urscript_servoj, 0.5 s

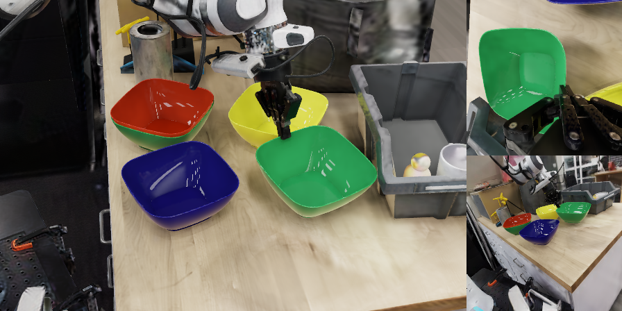R joints -7 24 6 -102 -29 124 12, 650 -96 120, 0 -37 -93, -3 93 -37, 3. Camera 36 -918 856, 41 68 -61, 86 -52 0
servoj([-0.1161, 0.4150, 0.0970, -1.7785, -0.5115, 2.1581, 0.2134])
rq_move(247)

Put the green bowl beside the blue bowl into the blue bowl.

servoj([-0.0495, -0.0459, 0.1546, -2.1875, -0.4273, 2.0822, 0.2961])
rq_move(255)
